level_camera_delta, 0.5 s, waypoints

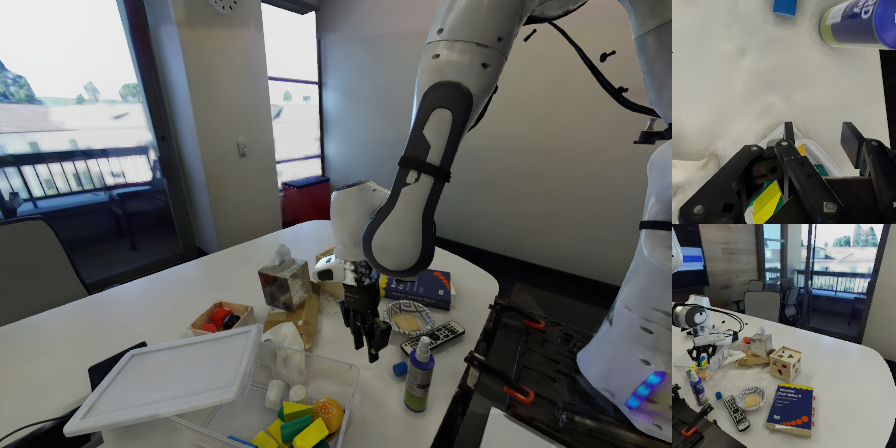R 54 451 422, 8 99 -12, 54 -15 -83, 44. Camera 603, -1 37 93, 100 2 0

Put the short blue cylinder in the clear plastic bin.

R586553583483517491499
